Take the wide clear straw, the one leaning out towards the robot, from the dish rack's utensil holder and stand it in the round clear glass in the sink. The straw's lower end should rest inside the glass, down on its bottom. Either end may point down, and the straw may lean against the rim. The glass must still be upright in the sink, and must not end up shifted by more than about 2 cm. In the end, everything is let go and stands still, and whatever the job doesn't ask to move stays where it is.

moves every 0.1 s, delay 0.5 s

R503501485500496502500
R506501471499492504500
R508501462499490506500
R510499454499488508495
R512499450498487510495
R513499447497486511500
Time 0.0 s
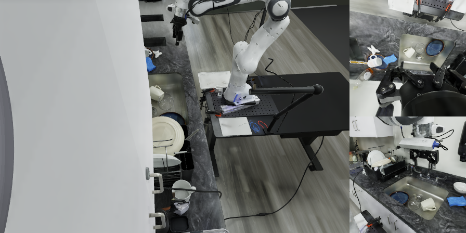C551 R503695552482598494519498402088e633624530

R511499460497489509500
R512499460498489509500
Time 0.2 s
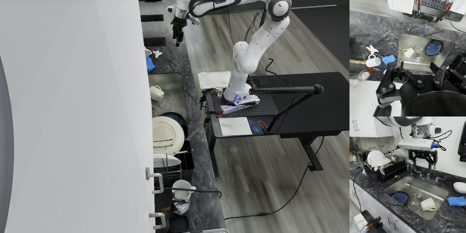C551 R504695549482598494521498402088e634624530

R511499458498488509500
R511499451498487510500
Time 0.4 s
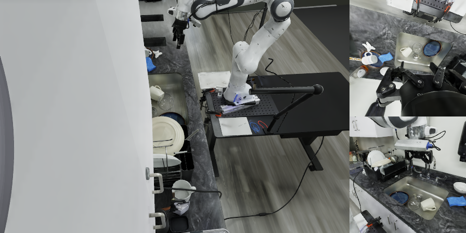C551 R505696543480598493526499404084e637625530

R509499461498490508500
R510499460497489508494
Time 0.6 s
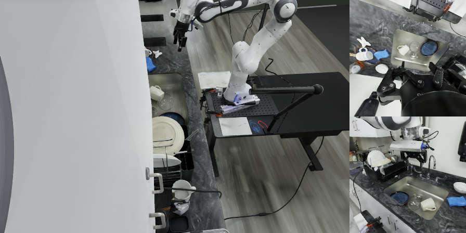C551 R506696536477597491532499405082e641627531

R511499458497488508494
R512500451497487509500
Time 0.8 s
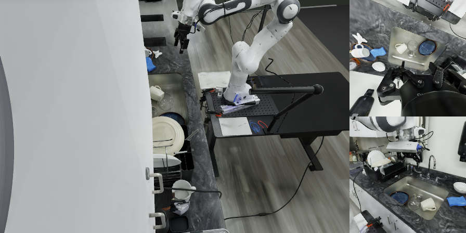C551 R507696531474596490536500407082e645629532

R510499461498489508500
R510499460498489508500
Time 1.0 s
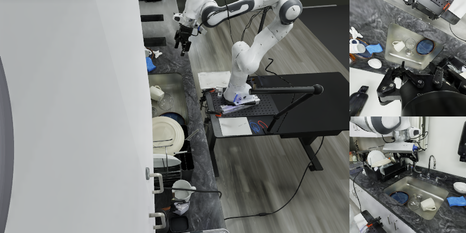C551 R508696526472595488540501408082e647630533

R511499458498488509500
R511499452497487510500
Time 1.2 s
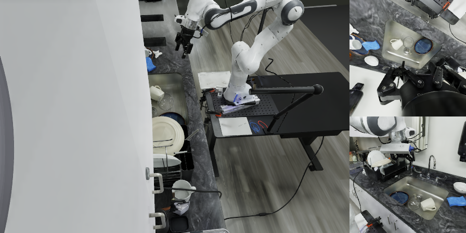C551 R509696520470594486545502411079e650631534

R510500462497489508500
R511500461497489508495
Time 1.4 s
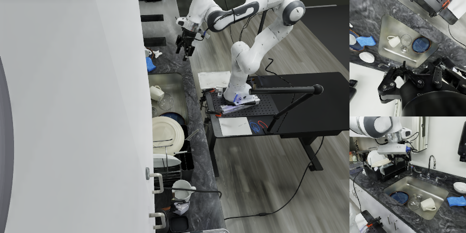C551 R511697513468593484550502414076e651633535

R511499459498488508495
R512499452498487509500
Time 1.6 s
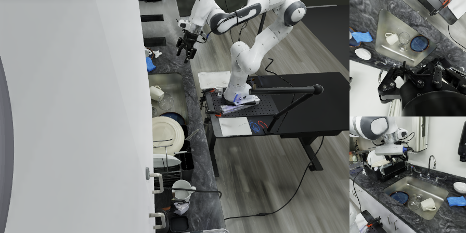C551 R512697508466592482554504416076e653634537

R510499462498489507500
R510499461498489507500
